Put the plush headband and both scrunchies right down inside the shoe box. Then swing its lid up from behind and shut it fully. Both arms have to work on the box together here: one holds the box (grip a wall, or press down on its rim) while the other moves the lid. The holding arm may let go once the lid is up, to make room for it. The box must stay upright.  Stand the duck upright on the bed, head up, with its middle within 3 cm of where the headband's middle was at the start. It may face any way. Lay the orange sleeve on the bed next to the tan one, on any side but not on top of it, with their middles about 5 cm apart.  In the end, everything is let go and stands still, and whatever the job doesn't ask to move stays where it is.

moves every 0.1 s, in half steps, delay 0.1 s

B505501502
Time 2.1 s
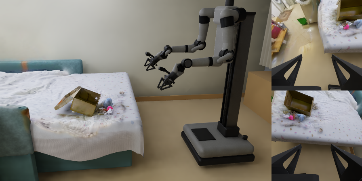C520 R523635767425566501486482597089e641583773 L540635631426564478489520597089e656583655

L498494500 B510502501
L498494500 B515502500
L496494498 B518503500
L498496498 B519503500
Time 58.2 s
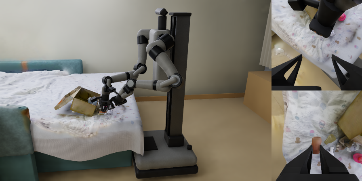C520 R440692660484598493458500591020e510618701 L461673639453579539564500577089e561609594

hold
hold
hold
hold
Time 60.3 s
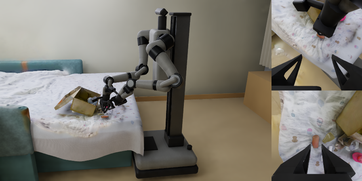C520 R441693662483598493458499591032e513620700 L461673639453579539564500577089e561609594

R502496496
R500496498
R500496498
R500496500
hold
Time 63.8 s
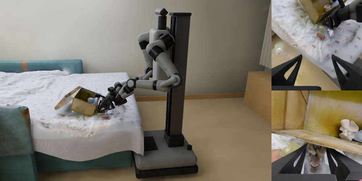C520 R427703689437576483478504597057e531629714 L461673638453579539564500577089e562609594

R500500500500500500492
R500498500500500500492
R500498498500500500492
R500498498500500500495
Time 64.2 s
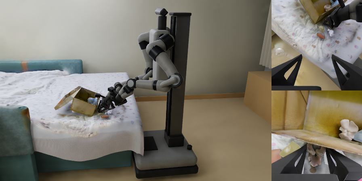C520 R426703689437576483478504597055e531629714 L461673638453579539564500577089e562609594

R500498498500500500506
R512480500
R524460499
R536438499
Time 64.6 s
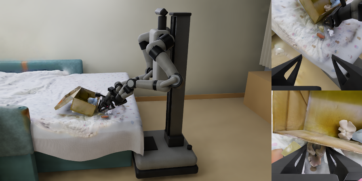C520 R427700689436575483478504598055e533629714 L461673638453579539564500577089e562609594

R546430502
R538424503497502494500
R528424500491504489500e526498489
R512454500493502493500e509498495 Le502500500
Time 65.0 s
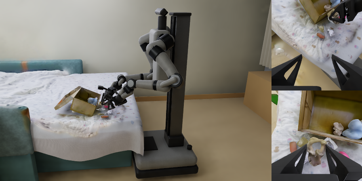C520 R434686689439577482479506598055e542630716 L461673638453579539564500577089e562609594

R503466494493502495500
R507472495493502491500
R502476498495502495500
R499488496
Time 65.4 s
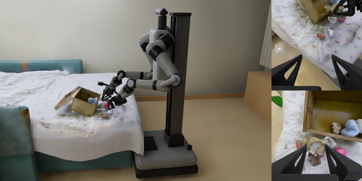C520 R435678689442578479481512598055e542630715 L461673638453579539564500577089e562609594

hold
hold
R469486502495494493500
R437472506491488489500
R389462516489488491500
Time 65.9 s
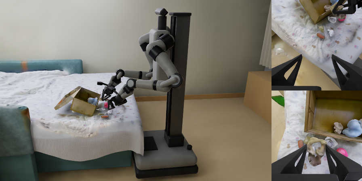C520 R433678689446581476479515597055e537629715 L461673639453579539564500577089e562609594

R374466508485486488500
R397518505491498493500
R415558499496512499500
R451592492498516498500
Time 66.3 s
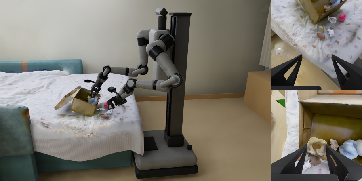C520 R411677691451581468477524594055e514623717 L461673639453579539564500577089e562609594

R462588495500516498500
R464554497502512502500
R469526494500508502500
R478512497500504502515
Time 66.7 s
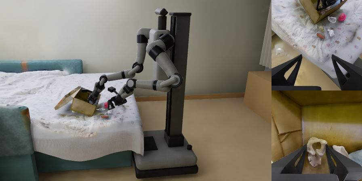C520 R405696690451582471487526596055e504618711 L461673639453579539564500577089e562609594

R486506502502502502515
R492500503502502502510
R496498503
R496496503
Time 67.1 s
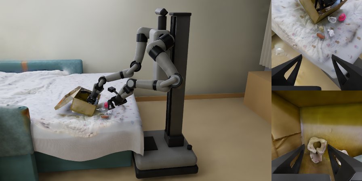C520 R403697690450582472488526596068e501616710 L461673639453579539564500577089e562609594

R496496503
R497498506
R498498504
hold
hold
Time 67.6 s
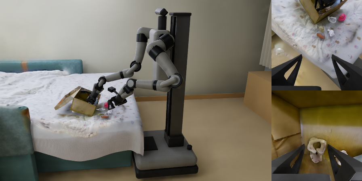C520 R403697690450582473488525596068e504617710 L461673639453579539564500577089e560610595

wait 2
R517462506 L470480510510494499500
R537426513 L441460521520490499500
R557400513500496500500 L407438530531486498500
R574402524502494498500 L392430536534484498500
R568406533511474506496 L386426539536484501500
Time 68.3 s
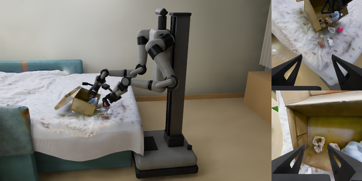C520 R410675693448581473487524596068e514623716 L446664643450572548556485581089e551615600

R554408533517452512500 L388424542538486499500e409516547
R543426540522442515492 L390426542539484497500e405510550
R531436542526438520494 L388422542536484499500
R528436536526436520492 L386422538536484501500
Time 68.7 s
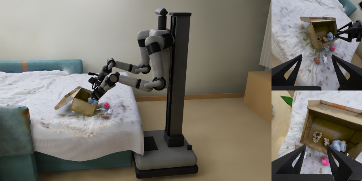C520 R418660699449579465456511589061e520623735 L427652651447560559549464580089e535618609

R526434536526438520493 L386424536536484499500
R524434533524438519492 L390424538537484497500
R528436534524436519493 L390420542536484499500
R529438540526438520492e504390611 L390420542536484499500
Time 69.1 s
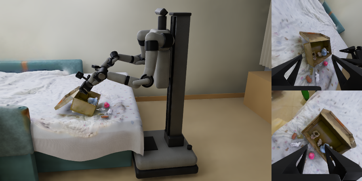C520 R422646705454577456422488561049e520609762 L405639658440546566539444573089e517615622

R529438540526438520493e506386596 L390422542536484499500
R532446536524440515492 L398424537532484500500
R530452534524444513494 L411428535528486502500
R532472520517458506494 L436446528522492501500
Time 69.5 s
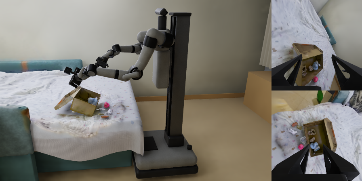C520 R425631713460577451408466520038e522590780 L384626665434531568530428562089e500606633

R524484513512472504500 L455464518516494500500
R520500505506486499500 L477478507508496501500
R514506500502496496500e499482506 L494488503
R511506495e498486504
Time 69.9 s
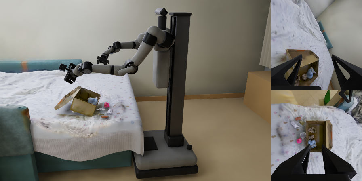C520 R427627716465579451408461503034e524583784 L376620668431525568528423558089e493598637

R506504497
R504502499
R506504499
R504502499
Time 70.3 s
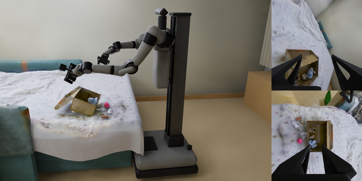C520 R428627716465580451408461502034e524582784 L376620668431525568528423557089e493598637

hold
hold
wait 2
R502514500e500512500 L498514500e498510500
R502528500e500526500 L498528500e498524500
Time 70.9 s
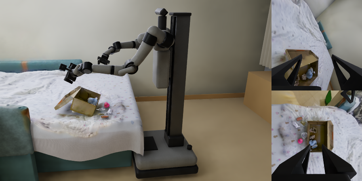C520 R428627716466580451408462502034e524582784 L376619668431525568528423557089e494599637

R500538500e500538500 L500538500e498536500
R500542500e500544500 L500544500e500542500
R498542500e500544500 L500546500e498542500
R498544500e500546500 L500546500e498542500
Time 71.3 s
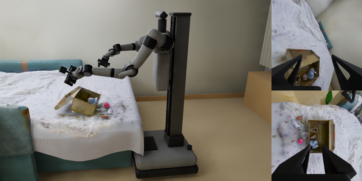C520 R429633716466580451408462502034e524587784 L376625668431525568529423557089e494604637

R500542500e500546500 L500544500e498542500
R498542502e500544500 L500544500e498542500
R498542502e500544500 L500546500e498542500
R496540501e500544500 L500546500e498542500
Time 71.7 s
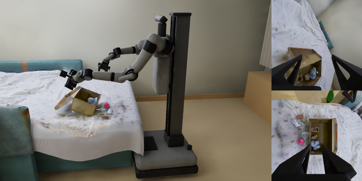C520 R429641716467580450407462502034e524595784 L376633668431524568529423557089e494612637

R496540501e500546500 L500544500e498542500
R496540503e500546500 L500544500e498544500
R498542504e500544500 L500546500e498544500
R498542502e500544500 L500546500e498542500
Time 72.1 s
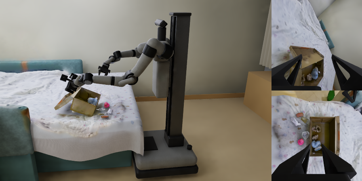C520 R429648716467580450407462502034e524601784 L376639668431524568529423557089e494618637

R498540502e500544500 L500546500e498542500
R498540502e500544500 L500544500e498542500
R498542502e500544500 L500544502e498542500
R498540502e500544500 L500544502e498542500
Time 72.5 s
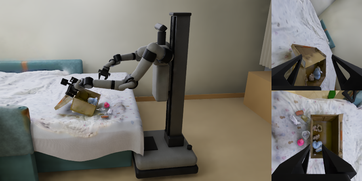C520 R429654716467580450407462502034e524608784 L376646668431524568529423557089e494625637

R498542502e500544500 L500546500e500542500
R498542502e500544500 L500546500e500542500
R498540502e500544500 L500544500e500542500
R496540501e500544500 L500544500e498542500
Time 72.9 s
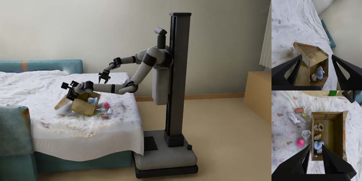C520 R429661716466580450407462502034e524615784 L376653668431524568528423557089e494632637

R498542502e500544500 L500546500e498542500
R498540502e500544500 L500546500e498542500
R498542502e500544500 L500544500e498542500
R498542502e500544500 L500544500e498542500
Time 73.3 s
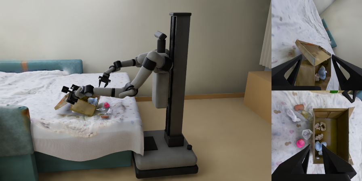C520 R429668716466580450407462502034e524622784 L376660668431524568528423557089e494639637

R498530502e500532500 L500534498e498530500
R496518501e500522500 L500522500e498518500
R496508501e500512500 L500512500e498510500
R496506501e500510500 L500510500e498510500
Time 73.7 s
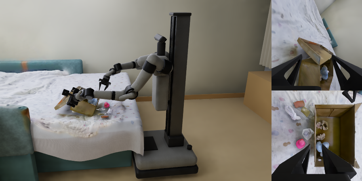C520 R429674716467580450407463502034e524627784 L376665668431524568528423557089e494643637

R496504503e500510502 L500512500e498510500
R498504502e500510502 L500512500e498512498
R498506502e500512502 L500512500e498512498
R496506503e500508500 L500510500e498508500
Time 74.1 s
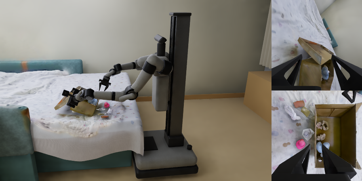C520 R429674715467580450407463502034e524628784 L376666668431524568528423557089e494645637

R496506503e498508500 L500510500e498510500
R498506502e500510502 L500510502e498510500
R498508502e500510500 L502512502e498510500
R496504503e500508500 L502510502e498508500
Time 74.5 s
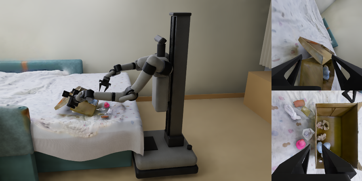C520 R429676715467580450407463502034e524629784 L376667668431525568528423557089e494646637

R496504503e500508500 L500508500e498508500
R496504503e500508500 L500508500e498508500
R496504501e500510502 L500508500e498510498
R498506500e498510502 L500510500e498512498
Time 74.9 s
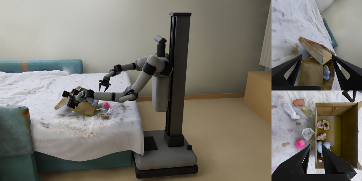C520 R429676716466580451407462502034e524630784 L376667668431525568528423557089e494646637

R498508502e500512500 L500512500e498512500
R496506503e500508500 L500512500e498508500
R496504503e500508500 L500508500e498508500
R496502503e500508502 L500510500e498508500
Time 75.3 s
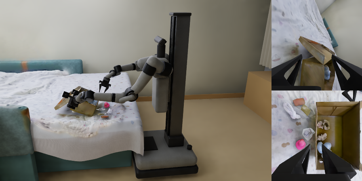C520 R429677716467580451407462502034e524631784 L376669668431525568528423557089e494647637

Re500506502 L500508500e498508498
Re498506502 L500506500e498508498
Re498506502 L500504500e498508500
Re498506502 L500504502e498508500
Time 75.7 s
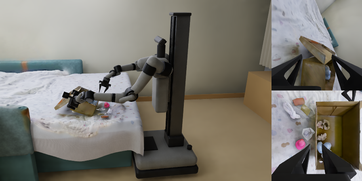C520 R429677716466580451407462502034e524631784 L376669668431525568528423557089e494647637

L500504500
hold
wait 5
R494524487 L494512515
R485546474 L488520529
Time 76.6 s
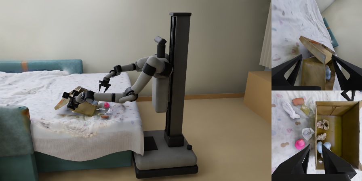C520 R429678715466580451407462502034e523632783 L376670668431525568528423557089e493647637

R478548467 L487518535
R468536468 L488510531
R471522474 L492500517
R480516479 L497498508
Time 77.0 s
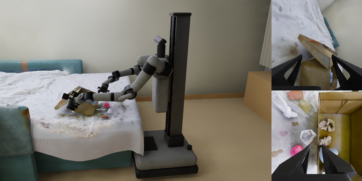C520 R426690710468581451407463501034e519637779 L374674673431525568527423557089e491644639

R487506488498500502494
R497502494498500500494
R498498498498500500488e496492503
R500500500500500500488e496492503
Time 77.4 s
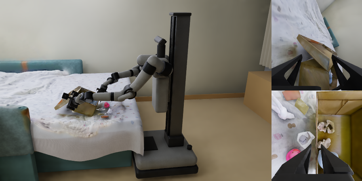C520 R424691708467580450407463502026e518640777 L374673674431525568528423557089e491643639

R500500502500500502488
R500500502500500502490
R500500500500500500492
R498500500500500500494
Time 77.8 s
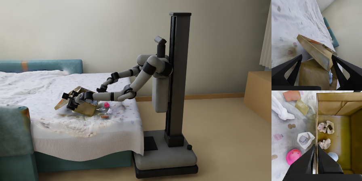C520 R424691708467580450407462502007e517639777 L374673674431525568528423557089e491643639

R500500500500500500495
R500502500500500500495
hold
R500502500500500500504 L500502516
L500502532
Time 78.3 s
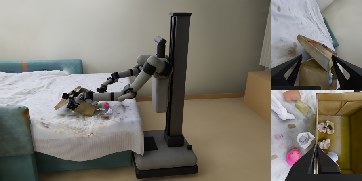C520 R424691708467580450407462502005e517639777 L373673674431525568528423557089e491643640

L500502534
L502510529
L495482520486502512500
L489450521473506525500
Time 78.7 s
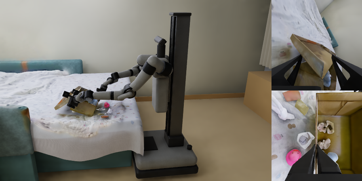C520 R424691708467580450407462502005e517639778 L373672680431524568530424557089e491643642

Re496490503 L490428517468510532500
Re495488505 L493418509467512536500
L510418503467516536500
L526426499469518534500
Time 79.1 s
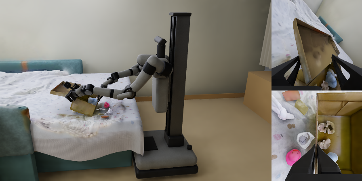C520 R424691708466580450407462502005e517638778 L373659684431524568549446569089e492644639

L549434494472522533500
L566442492474524529500
L582464488474520527500
L588478487476516527500
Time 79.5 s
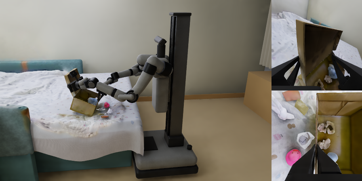C520 R424691708466580450407462502005e517637778 L383643685436520574570475567089e497648629

L574504489481512524500
Re496488503 L550518490483506520500
Re496488503 L525518493491502511500
L510508497
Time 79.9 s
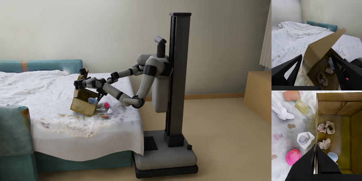C520 R424691708467580450407462502005e516636778 L395642683439519576577495563089e505653619

L502504498
hold
hold
hold
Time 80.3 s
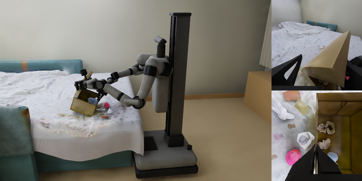C520 R424691708467580450407462502005e516636778 L396643683438520576577496563089e506654618

hold
hold
R502502500500500500519
R502502500500500500519
R500502502500500500514
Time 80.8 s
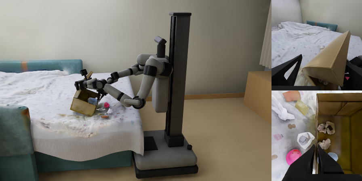C520 R424691708467580450407462502015e516636778 L396642683438520576577496563089e506654618

hold
hold
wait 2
R511472522500502500509 L518512498494500511500
R525444542500502500509 L534522498487502523500
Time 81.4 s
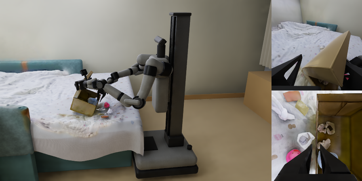C520 R425690708467579449407463502024e516633780 L396642683438519576578498563089e507654618

R551458575504500501509 L543540494485504524500
R574492598504498499506 L542546487485502524500
R602528612507496493506e465220477 L540564471498498512500
R607522637507500495500e472258450 L538580458510496497500
